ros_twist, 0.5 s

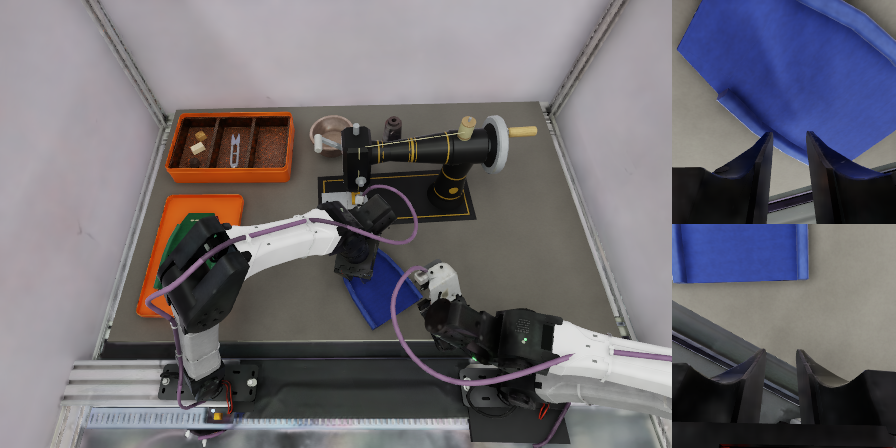R 114 -156 75, 56 29 -77, 51 -86 5, 26. L 225 -2 41, 18 -17 -97, -25 -96 12, 27. Camera -100 10 858, 49 4 -87, 2 -100 -4

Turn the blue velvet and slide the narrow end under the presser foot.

right_twist: {linear: {x: 0.143, y: 0.038, z: -0.012}, angular: {x: 0.04, y: 0.05, z: -0.10}}
right_gripper: {position: 0.026}
left_twist: {linear: {x: -0.094, y: 0.017, z: 0.001}, angular: {x: -0.31, y: -0.24, z: 1.26}}
left_gripper: {position: 0.028}
